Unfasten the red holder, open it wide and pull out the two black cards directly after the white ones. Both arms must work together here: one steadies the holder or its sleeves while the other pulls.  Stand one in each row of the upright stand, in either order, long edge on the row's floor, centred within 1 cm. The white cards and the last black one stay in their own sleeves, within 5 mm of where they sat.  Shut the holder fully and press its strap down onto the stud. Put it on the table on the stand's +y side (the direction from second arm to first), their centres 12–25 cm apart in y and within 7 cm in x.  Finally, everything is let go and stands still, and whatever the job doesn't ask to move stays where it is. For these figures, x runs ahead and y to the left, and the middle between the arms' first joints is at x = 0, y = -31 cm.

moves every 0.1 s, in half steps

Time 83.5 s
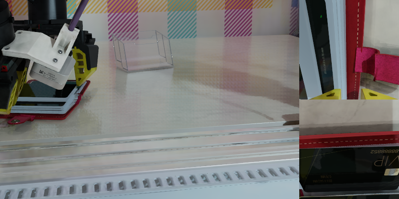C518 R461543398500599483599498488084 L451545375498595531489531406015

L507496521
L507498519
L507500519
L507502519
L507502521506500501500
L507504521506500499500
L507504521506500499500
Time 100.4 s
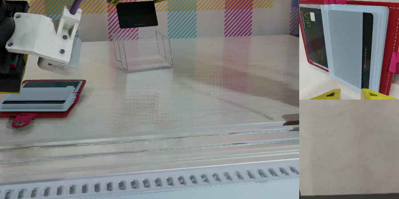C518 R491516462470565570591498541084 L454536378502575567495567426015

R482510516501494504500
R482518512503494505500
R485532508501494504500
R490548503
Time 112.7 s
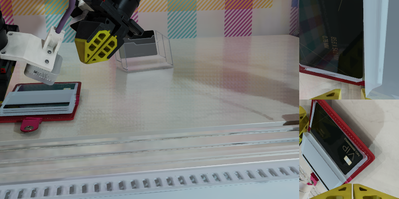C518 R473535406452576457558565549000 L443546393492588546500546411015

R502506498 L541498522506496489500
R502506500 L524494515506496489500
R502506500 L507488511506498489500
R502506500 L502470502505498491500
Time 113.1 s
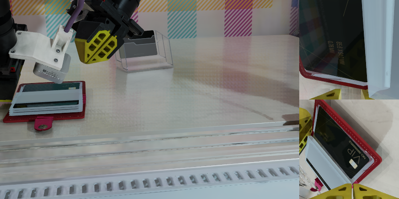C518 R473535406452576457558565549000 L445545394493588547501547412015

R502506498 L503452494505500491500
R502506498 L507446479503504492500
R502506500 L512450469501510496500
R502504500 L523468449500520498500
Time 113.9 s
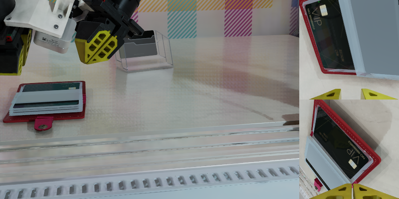C518 R473535406452577457558564550000 L453534385507586551488552415015

R502504500 L501514448497508504500
R502504498 L495514465
R500504498 L486514472497496506500
R500504498 L483514475497492506500
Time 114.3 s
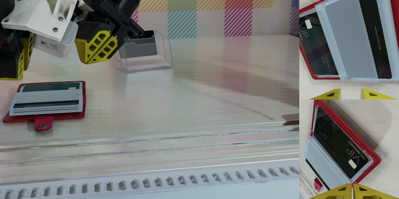C518 R473535406452577457558564549000 L455534380509586550484550415015

L487514474497494506500
L487510476499492504500
L487510480499492504500
L486508482500492502500
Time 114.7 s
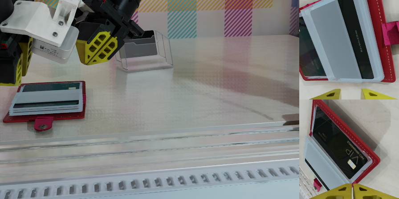C518 R473536406452577457559564549000 L455535376508587548483549414015

L486508482500492502500
L486506486500492502500
L487506492502494502500
L486504498502494502500
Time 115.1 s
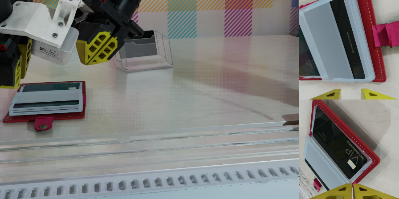C518 R473536406452577457559564549000 L456535374508588547484548414015

L488504500504494503500
L488504500
L488504500
L490504501
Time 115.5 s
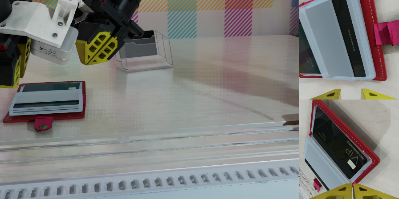C518 R473536406452577457559564549000 L455535374507587549485549414015

L490506499
L492506499
L496504499
hold
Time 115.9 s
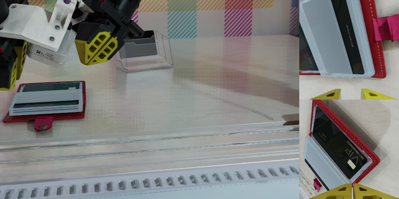C518 R473536406452577457559564549000 L454536374506587549486549414015

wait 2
R489504494500504500500 L507506507488490500506
R478510487500508500500 L516512516478480499506
R468514483500512500500 L527512522468472498500
R463520477500512500500 L541508526465468493500
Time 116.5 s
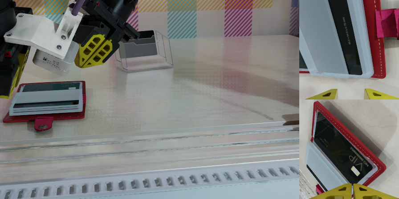C518 R470537405451577458561564547000 L453539376495592540492539408020

R472512486500510502500 L551504527465466487500
R484508496500508502500 L553502526466466483500
R494504503 L542502516474476484500
R498504502 L530500504482486487500
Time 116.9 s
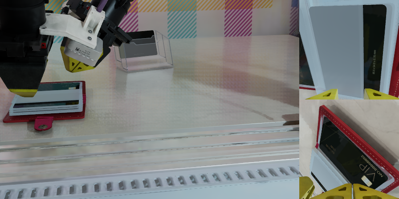C518 R467538403450576459562565545000 L458540380492596528508528404020

R498514502 L521502497489494490500
R500522502 L516506498491498493500
R500530500 L516510502493498493500
R500532500 L516510504493498493500
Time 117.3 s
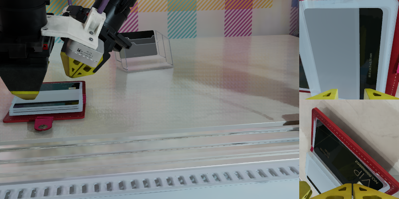C518 R467541403450576460562565544000 L458541380492596526509526404020

R498522502 L516508504495498493500
R497516504 L516508504495500493500
R499512504 L518508504495500491500
R500514502 L516510504495500491500
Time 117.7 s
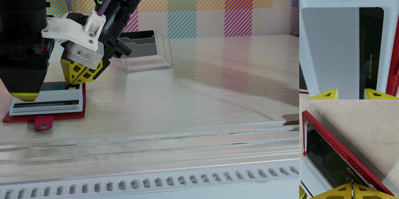C518 R467543403449576460562565544000 L458542380492596525510526404020

R502516500 L516512504495500493500
R502518500 L514512502495500493500
R502518500 L512510500495500493500
R504520499 L512510500495500493500
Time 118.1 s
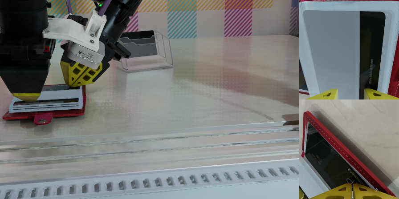C518 R467544403449576460562565545000 L458542380492596525510526404020

R504524499 L512510500495500493500
R504524499 L512510500495500493500
R506524497 L512510500495502493500
R506524497 L512508500495502495500
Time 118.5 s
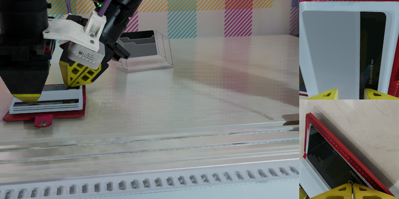C518 R466544403448575460560566545000 L458542380493597524511525404020

R508526497 L512506500
R510526497 L512506500
R510526497501500494500 L510504499
R510524497501500494500 L510504501
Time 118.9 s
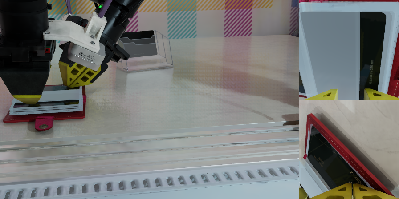C518 R466544403447575460560566545000 L458543380493597524511524404020

R510522497499500494500 L510504499
R510520497499500494500 L512504500
R510516497499500494500 L510504499
R510514497499500494500 L510504499
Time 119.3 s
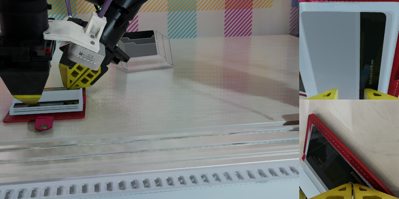C518 R466545403447574460559567545000 L458543380493597524511524404020

R510514497499500494500 L510504499
R511514495499500494500 L510504499
R511514495499500494500 L510504499
R511514495499500494500 L512504500
R510514497499500494500 L510504499
R511512495499500494500 L512504500
R511512495499500492500 L510504499
R511512495499500492500 L510504499
R510512497499500494500 L512504500
R510512499501500494500 L510504499
R508512499501500494500 L510504499
R510512497499500494500 L512504500
R510512497499500494500 L510502503501502496500
R510512497499500494500 L509502507
R510512497499500494500 L509502511505502497500
R511512495499500494500 L508502513505502497500
R511512495499500494500 L508498517512502498505
R510512497499500494500 L507496521518502499505
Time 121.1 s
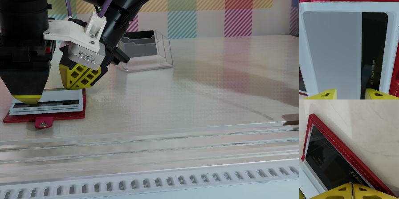C518 R466545403447574460559567545000 L458542380493597524512525404024

R510512497499500494500 L505494521526502500500
R511512495499500494500 L505492521532502500500
R511512495499500494500 L505486523540500504500
R510512497499500494500 L503482525542498504500
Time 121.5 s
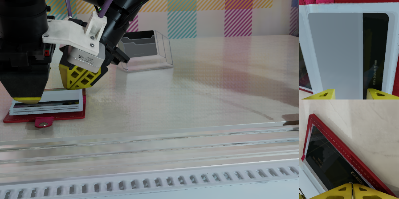C518 R466545403447574460559567545000 L458542381493594534508535407025

R510512497499500494500 L503478525542496502500
R511512495499500494500 L501474524542496500500
R510512497499500494500 L501476522534494501500
R510512497499500494500 L499476522526494500500
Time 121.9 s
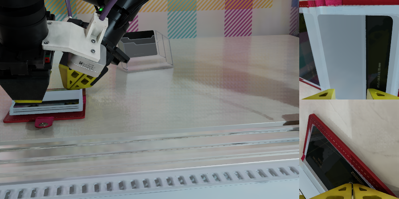C518 R466545403447574460559567545000 L459542382492588546507547412025

R511512495499500494500 L499478520520494499500
R511512495499500494500 L499480518516496498500
R511512495499500494500 L500480516514496500500
R511512495499500494500 L500480516514496500500
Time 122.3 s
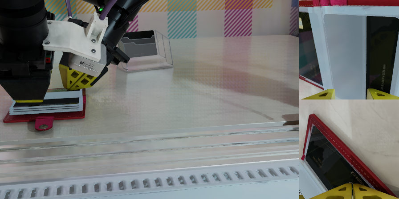C518 R466545403447574460559567545000 L459541382492588548508548413025

R510512497499500494500 L500480516514496500500
R510512497499500494500 L500482516512498500500
R510512497499500494500 L500484514510498499500
R511512495499500494500 L500488512508498499500
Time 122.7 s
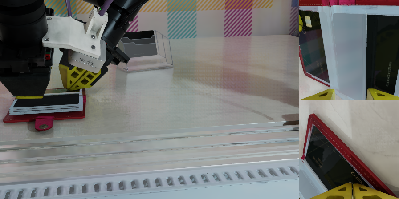C518 R466545403447574460559567545000 L459540382492586551508551415025

R511512495499500494500 L501492510506498499500
R510512497499500494500 L503496508
R511512495499500494500 L503496506
R510512497499500494500 L503496506
R511512495499500494500 L503498506
R511512495499500494500 L503498506
R510512497499500494500 L503498506
R510512497499500494500 L503498506
R511512495499500494500 L503498506
R511512495499500494500 L503498506
R511512495499500494500 L503498506
R511512495499500494500 L504498501508500499500
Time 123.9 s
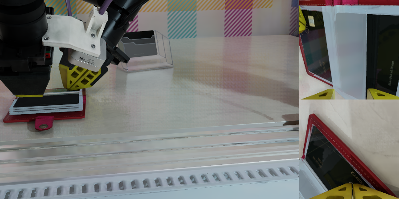C518 R466545403447574460559567545000 L459539383491585552508552415025

R510512497499500494500 L505498497512500500500
R510512497499500494500 L505500493514500500500
R510512497499500494500 L502504488514498500500
R511512495499500492500 L502510486512498500500
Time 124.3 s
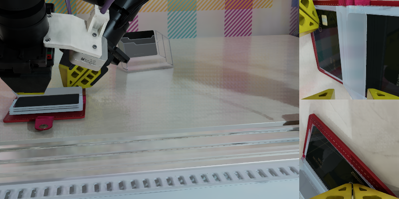C518 R466545403447574460559567545000 L459537384490578561508562422025

R511512495499500494500 L502518484508500499500
R510512497499500494500 L495526481504500503500
R510512497499500494500 L489534478501500506500
R511512495499500494500 L487534478495502507500
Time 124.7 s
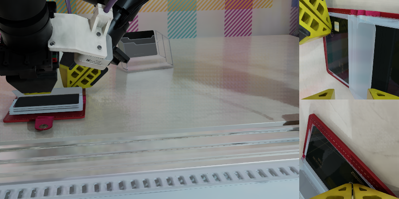C518 R466545403447574460559567545000 L461537384491572568510569428025

R510512497499500494500 L487532480491502507500
R510512497499500494500 L488528482487502506500
R511512495499500494500 L488528482487502506500
R511512495499500494500 L488528482487502506500
R510512497499500494500 L488528482487502506500
R510512497499500494500 L488526482487502506500
R511512495499500494500 L488526482487502506500
R511512495499500494500 L488526482487502506500
R510512497499500494500 L488526482487502506500
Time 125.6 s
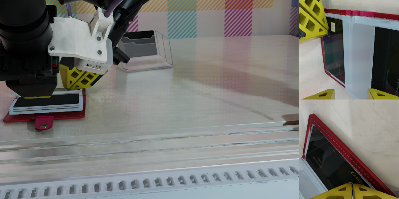C518 R466545403447574460559567545000 L461538383492572569509570429025

R511512495499500492500 L488524484489500505500
R511512495499500494500 L488520486489500505500
R510512497499500494500 L488518486489500507500
R510512497499500494500 L490514488491502505500
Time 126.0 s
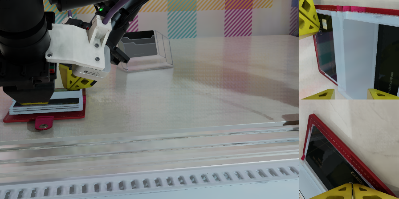C518 R466545403447574460559567545000 L460540382491573568508569428025

R511512495499500494500 L495508491492502503500
R511512495499500494500 L497506492494502501500
R511512495499500492500 L499502494
R510512497499500494500 L501502496
R510512497499500494500 L501502496
R510512497501500494500 L501502496
R510512497499500494500 L501502496
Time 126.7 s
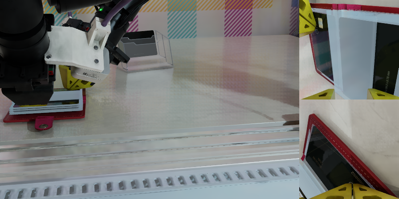C518 R466545403447574460559567545000 L460540382490574567508568427025

R510512497499500494500 L501500496
R511512495499500492500
R510512497499500494500
R510512497499500494500 L498496502
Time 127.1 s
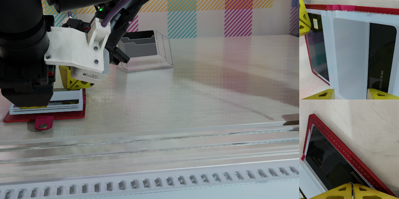C518 R466545403447574460559567545000 L460541381491575565508566425025

R510512497501500494500 L498496502
R510512497499500494500 L498498502490500501500
R511512495499500494500 L500502502476500499500
R510512497499500494500 L500502502464500497500
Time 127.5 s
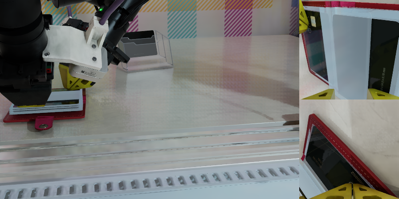C518 R466545403447574460559567545000 L459541382491579560510561421025

R511512495499500494500 L504504499458502496500
R511512495499500492500 L505506497458504496500
R511512495499500492500 L505506495458504496500
R510512497499500494500 L505506493456506496500
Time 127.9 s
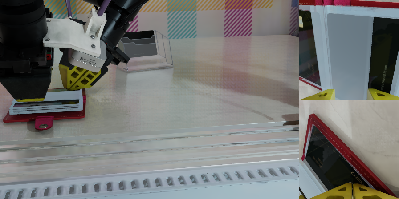C518 R466545403447574460559567545000 L459541382493590542513543411025

R510512499501500494500 L509508493454506496500
R508512499501500494500 L511508493466508497500
R508512497499500494500 L511508493476508499500
R510512497499500492500 L511508493486506498500
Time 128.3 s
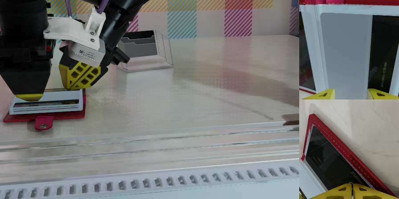C518 R466545403447574460559567545000 L458542382494595530513530405025

R510512497499500492500 L509508495488504498500
R510512497501500494500 L508508499492504499500
R508512499501500494500 L508506501494504499500
R508512499501500494500 L507504505502502500500
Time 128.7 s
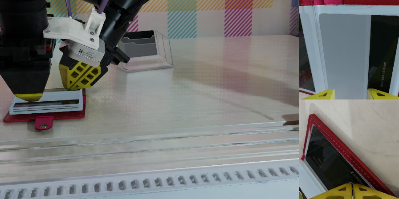C518 R466545403447574460559567545000 L458542382495596528512529405025

R510512497499500492500 L507502507510502501500
R510512497499500492500 L507498511518502503500
R510512497501500494500 L504496513526500504500
R510512499501500494500 L504492515530498502500
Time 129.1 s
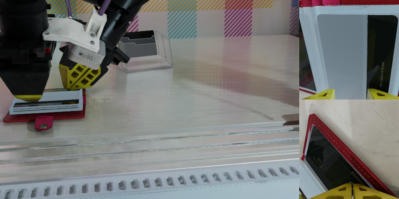C518 R466545403447574460559567545000 L458542382494595532509532406025

R510512499501500494500 L504486517534496503500
R510512497499500492500 L503480521536494501500
R510512497499500494500 L505476523538492499500
R510512497499500494500 L507474525535492497500
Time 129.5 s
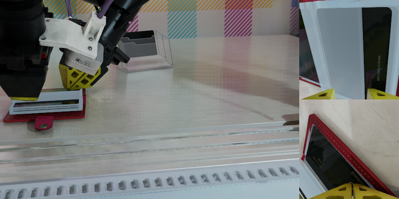C518 R466545403447574460559567545000 L458541381491590543505543410025

R510512499501500494500 L506474527531492496500
R510512497501500494500 L507476525527492496500
R510512497499500494500 L507476523527492496500
R510512497499500492500 L507480521521494495500
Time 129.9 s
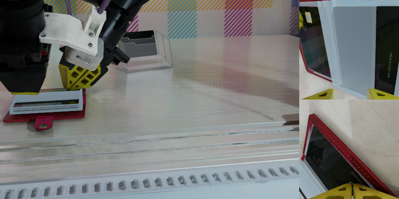C518 R466545403447574460559567545000 L458538382490586550505550414025

R510512497499500492500 L507484519519494495500
R510512497499500494500 L508488517515494494500
R508510497501500494500 L508490515513494494500
R508510497501500494500 L508492515513494494500
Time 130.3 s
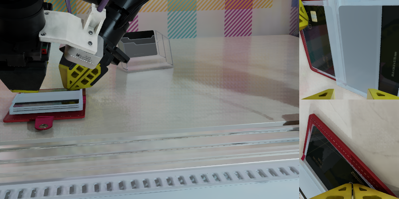C518 R466545403447574460559567545000 L458538383490585551505552415025

R508512497501500494500 L508492515513494494500
R510512499499500494500 L508492513511496493500
R510512499499500492500 L507494509509496495500
R510512497499500492500 L505496507505498497500
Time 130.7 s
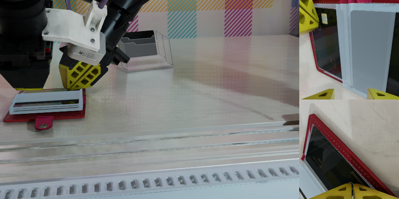C518 R466545403447574460559567545000 L458537384491583555508556418025

R508512497501500494500 L504498503
R508510499501500494500
R510512499501500494500
R510512497499500494500
R510498497499500492500 L500502488508500501500
